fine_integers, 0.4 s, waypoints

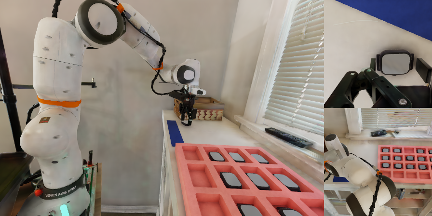R 576 131 19, 0 0 -100, -3 100 0, 68. Camera 150 -474 286, 39 89 -26, 92 -38 7
57557,13067,1925,-413,31381,-23,6787

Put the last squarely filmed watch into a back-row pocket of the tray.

57480,12910,1728,-721,31405,-155,5561
